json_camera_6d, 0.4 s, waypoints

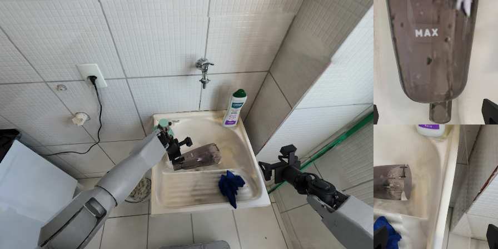R 341 149 681, -22 -26 94, 96 -21 17, 89. L -37 172 920, 37 52 77, 29 72 -63, 89. Base. Head -5 55. Camera 783, 1 -59 -81
{"right": {"position": [0.341, 0.149, 0.681], "rotation": [-0.151, -0.943, -0.297, 0.963, -0.208, 0.171], "gripper": 0.089}, "left": {"position": [-0.037, 0.172, 0.920], "rotation": [0.881, -0.458, -0.116, 0.291, 0.720, -0.630], "gripper": 0.089}, "base": [0.000, 0.000, 0.000], "head": [-0.085, 0.953]}

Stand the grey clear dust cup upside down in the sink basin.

{"right": {"position": [0.341, 0.149, 0.681], "rotation": [-0.150, -0.943, -0.297, 0.963, -0.208, 0.173], "gripper": 0.089}, "left": {"position": [-0.021, 0.218, 0.974], "rotation": [0.885, -0.447, -0.128, 0.270, 0.718, -0.641], "gripper": 0.089}, "base": [0.000, 0.000, 0.000], "head": [-0.085, 0.953]}
